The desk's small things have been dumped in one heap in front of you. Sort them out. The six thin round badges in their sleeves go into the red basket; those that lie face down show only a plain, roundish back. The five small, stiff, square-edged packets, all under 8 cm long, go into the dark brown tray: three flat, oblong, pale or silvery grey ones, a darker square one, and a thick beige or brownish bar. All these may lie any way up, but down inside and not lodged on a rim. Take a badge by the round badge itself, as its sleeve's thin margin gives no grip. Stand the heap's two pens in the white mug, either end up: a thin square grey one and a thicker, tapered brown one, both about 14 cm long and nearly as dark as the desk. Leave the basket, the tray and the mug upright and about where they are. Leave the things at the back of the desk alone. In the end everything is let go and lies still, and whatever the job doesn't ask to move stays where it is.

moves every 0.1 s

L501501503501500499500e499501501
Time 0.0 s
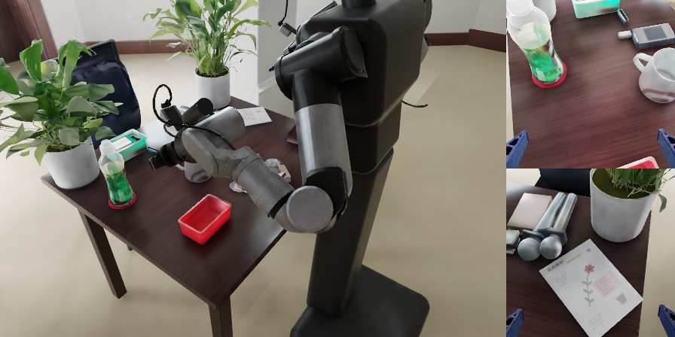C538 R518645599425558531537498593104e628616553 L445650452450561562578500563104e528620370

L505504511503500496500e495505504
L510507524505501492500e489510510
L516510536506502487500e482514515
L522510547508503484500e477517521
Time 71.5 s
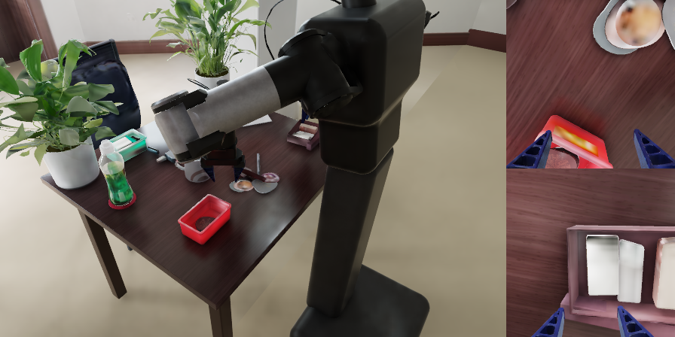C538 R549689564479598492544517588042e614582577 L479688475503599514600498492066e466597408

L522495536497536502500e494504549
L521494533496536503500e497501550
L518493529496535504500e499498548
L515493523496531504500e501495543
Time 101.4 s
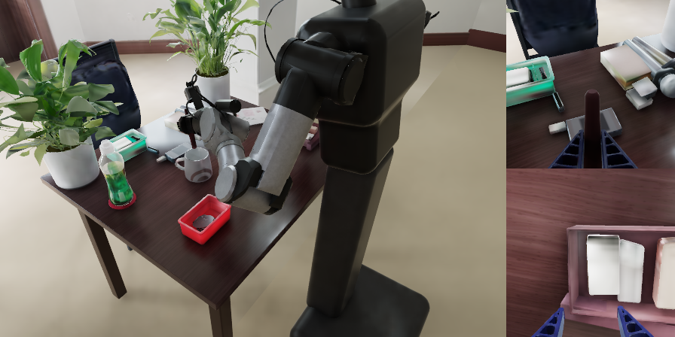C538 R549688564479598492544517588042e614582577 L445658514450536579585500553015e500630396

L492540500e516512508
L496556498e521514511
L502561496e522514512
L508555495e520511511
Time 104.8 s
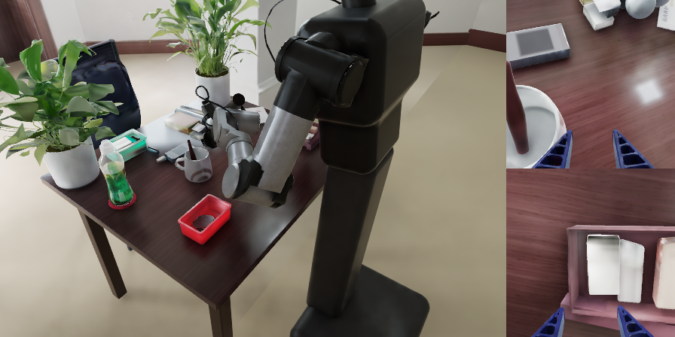C538 R549688564479598492544517588042e614582577 L469681519472568568586486550034e500634408

L545512542484515490500e474496561
L547506535482517493500e476490563
L546500526481518496500e480484562
L544495516480519498500e484480559
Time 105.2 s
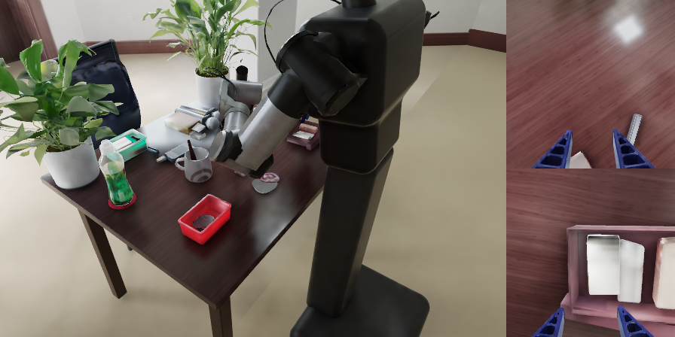C538 R549688564479598492544517588042e614582577 L488684531495586551594487531034e492630432

L539491508480519500500e488476555
L532488501481517503500e492474550
L524487495482516504500e496475543
L517487493484514505500e498476536
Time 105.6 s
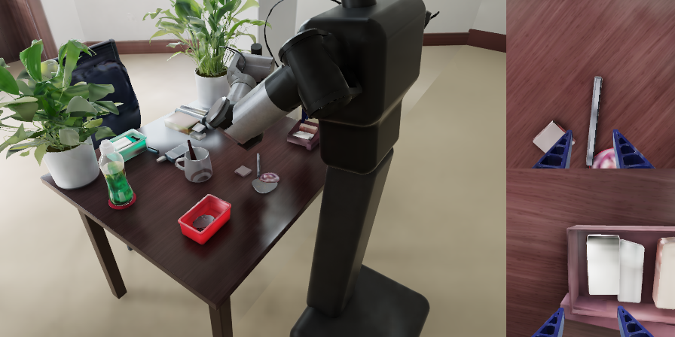C538 R549688564479598492544517588042e614582577 L502680530502597526599495510034e489621452

L510487492487511505500e500479529
L507490493491508504500e501485520
L503494496494504503500e501491512
L501498498497502501500e500495505
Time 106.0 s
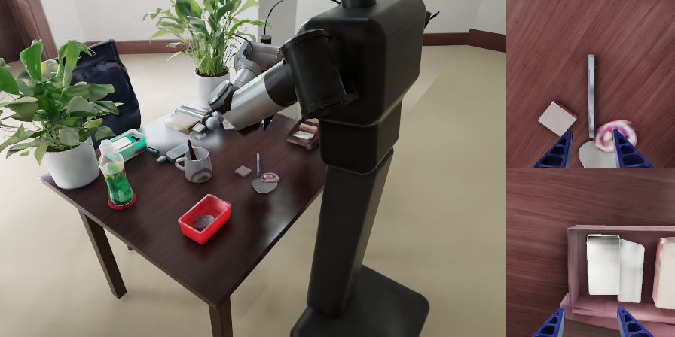C538 R549688564479598492544517588042e614582577 L505676528500599514600500501034e489615459

L500499500
hold
hold
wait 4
L501505501e500500500
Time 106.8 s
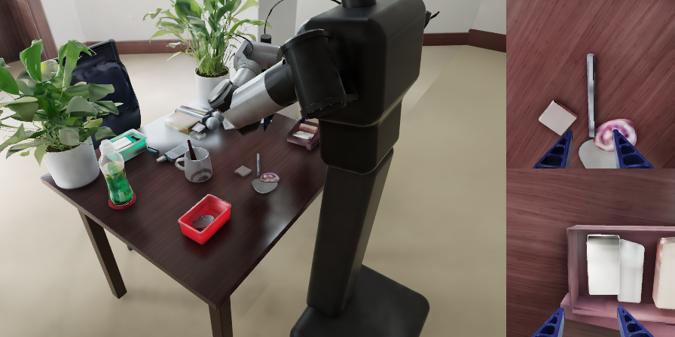C538 R549688564479598492544517588042e614582577 L505676528500599514600500501034e489615460

L506517502499501499500e502500502
L511533502498502498500e504499505
L511545502497502498500e506498508
L505551500497501500500e507497510
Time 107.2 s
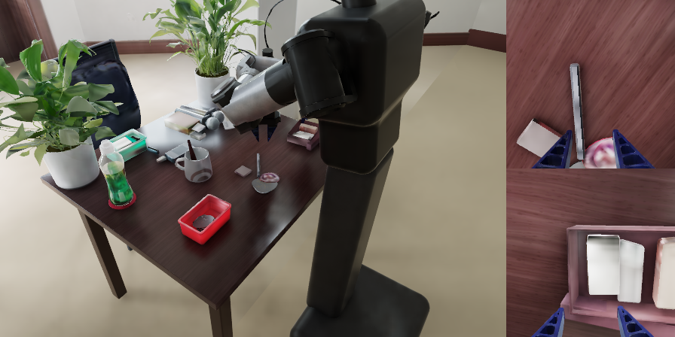C538 R549688564479598492544517588042e614582577 L509690530503599512600497498034e490614462

L497550499498499501500e507497510
L489544498498498502500e507497508
L485534498499498503500e506498507
L488521499500499503500e503499504
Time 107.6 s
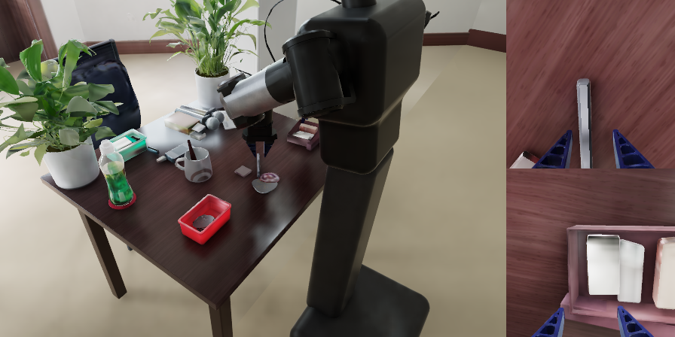C538 R549688564479598492544517588042e614582577 L505707529501599511600499500034e492613465

L495508499e501499502
hold
hold
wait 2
L501502501500500500492
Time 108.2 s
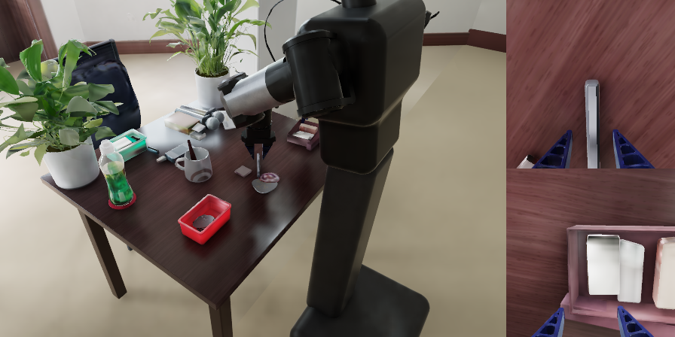C538 R549688564479598492544517588042e614582577 L504708529500599510600500500034e493613465

L501504501500500500492
L500505500
L499506499
L500506498
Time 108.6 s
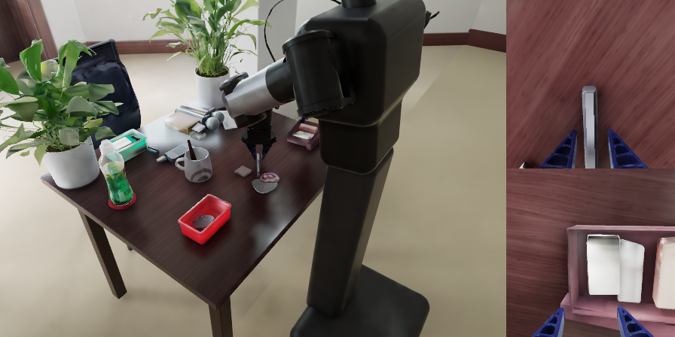C538 R549688564479598492544517588042e614582577 L505709530500599511600500500027e494614466

L499507498
L499506498
L499504498
L500502498e498497501
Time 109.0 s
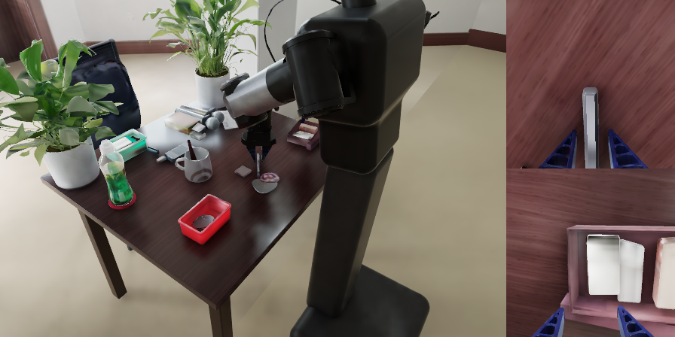C538 R549688564479598492544517588042e614582577 L505711529500599511600500500027e494614466

Le497496501
L498500499
hold
L500500500500500500474
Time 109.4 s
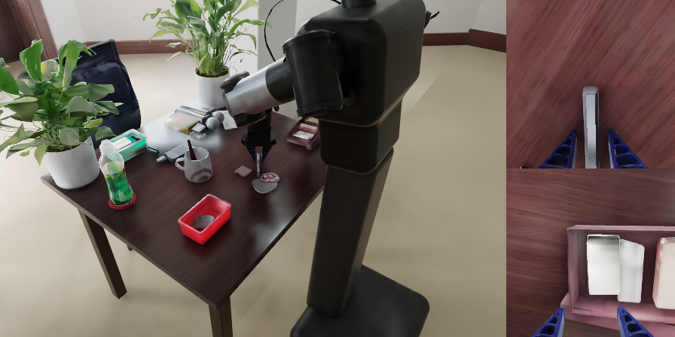C538 R549688564479598492544517588042e614582577 L504711529500599511600500500020e494613466

L500500500500500500474
L500500500500500500487
L500500500500500500491
L500500500500500500491
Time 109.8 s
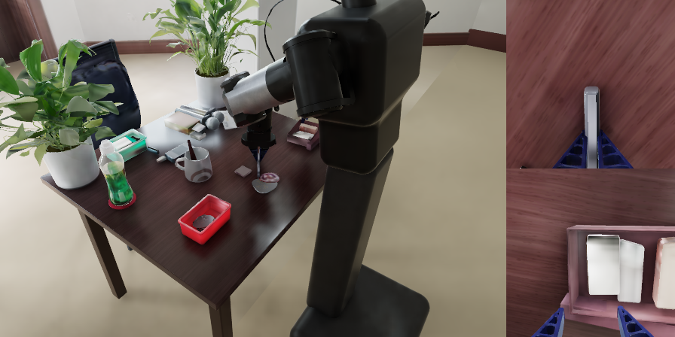C538 R549688564479598492544517588042e614582577 L504711529500599510600500500010e493612466

L500500500500500500491
L500476500
L500452500
L501439504
L503439504
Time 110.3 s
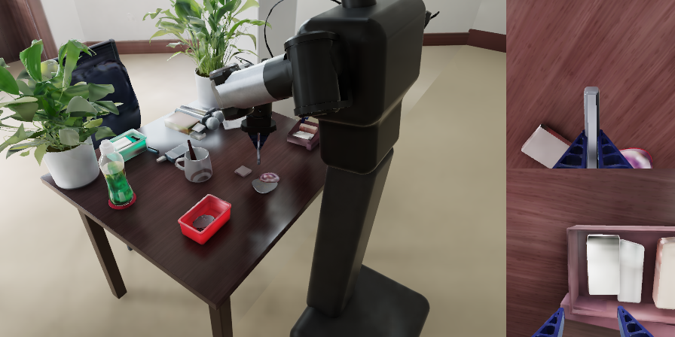C538 R549688564479598492544517588042e614582577 L504693528500600509600500501010e486606465

L501439504
L501439504
L501463503
L500487503
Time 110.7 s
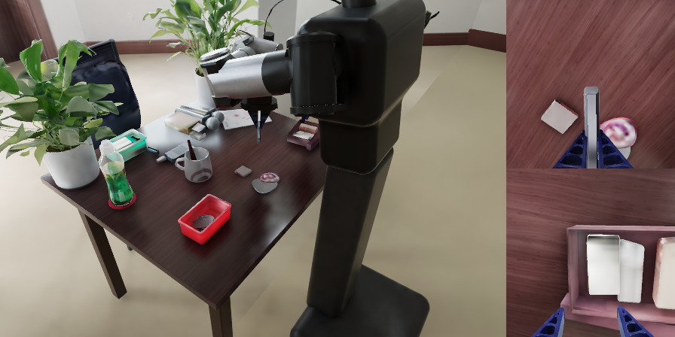C538 R549688564479598492544517588042e614582577 L504675529500599511600500500010e481598465

hold
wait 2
L501501501501500499491e499502498
L504503506504499497491e499508495
L507506513509498495491e499516489
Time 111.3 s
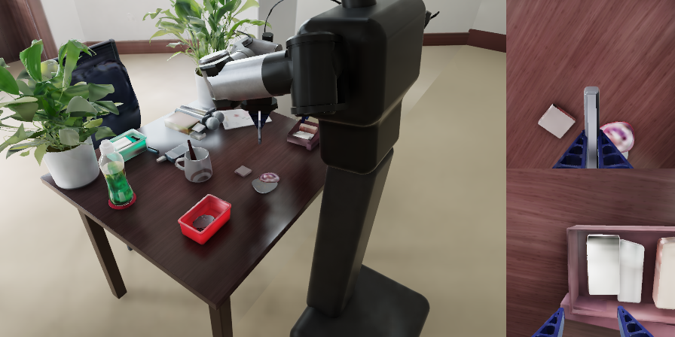C538 R549688564479598492544517588042e614582577 L505675531502599515600498501011e481600463

L510507519513498493491e500522484
L510507523516496492491e501528479
L507504527519494491491e503533474
L500500527522492491491e506536468
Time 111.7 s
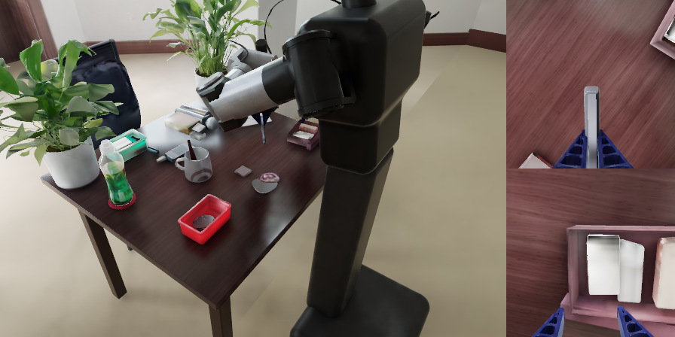C538 R549688564479598492544517588042e614582577 L507677542510591540599487506011e482611454

L490496526524489493491e509537463
L480492522524487495491e513537460
L469488515524485497491e517536457
L455486505524484500491e521533453
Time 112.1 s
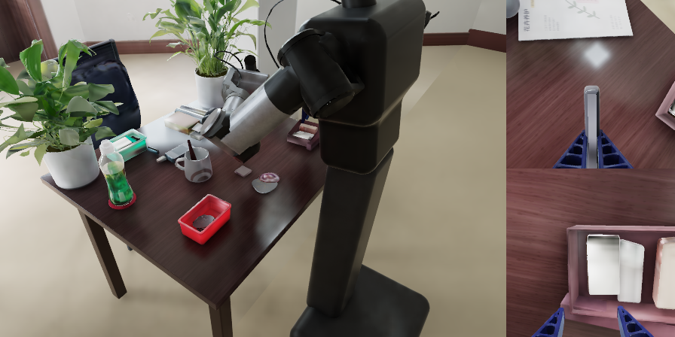C538 R549688564479598492544517588042e614582577 L496673550503571571596479518011e487626438

L446485492522483503491e524529450
L439485480520482506491e527524451
L438485469517482509491e529519452
L440487459513483511491e530514454
